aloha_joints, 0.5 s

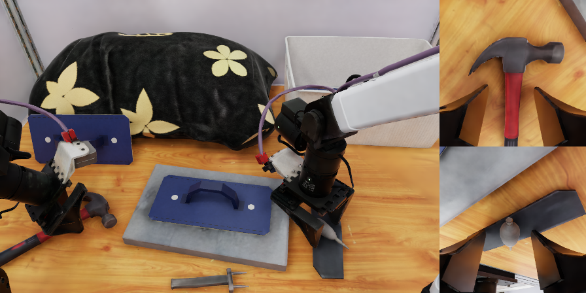R joints 30 97 53 -46 0 -15, 211 -194 19, 0 1 -100, 71 -71 -1, 65. L joints 12 73 28 -24 31 54, 228 287 22, 39 -45 -81, -74 -67 2, 65. Camera -155 -23 549, 75 4 -67, 3 -100 -2
[0.206, 1.279, 0.485, -0.422, 0.539, 0.935, 0.73, 0.521, 1.693, 0.932, -0.799, 0.001, -0.269, 0.73]

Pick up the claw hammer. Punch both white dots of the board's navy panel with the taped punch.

[0.205, 1.279, 0.485, -0.422, 0.535, 0.935, 0.28, 0.521, 1.693, 0.931, -0.799, 0.001, -0.272, 0.29]
